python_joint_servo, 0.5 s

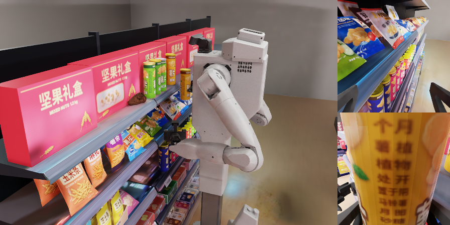R joints 40 -10 -33 150 -30 -25 63, 275 -194 594, 57 82 -1, 82 -57 0, 69. L joints -46 25 0 -130 17 -7 52, 248 81 393, 38 -93 -1, -93 -38 1, 89. Camera -360 1677 1139, 35 -87 -34, -93 -38 0
right.servo_j([0.697, -0.180, -0.572, 2.612, -0.521, -0.435, 1.100])
right.gripper.move(0.069)
left.servo_j([-0.796, 0.430, -0.007, -2.270, 0.290, -0.128, 0.906])
left.gripper.move(0.089)

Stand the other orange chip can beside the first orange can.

right.servo_j([0.576, -0.246, -0.805, 2.629, -0.710, -0.640, 1.106])
right.gripper.move(0.062)
left.gripper.move(0.090)
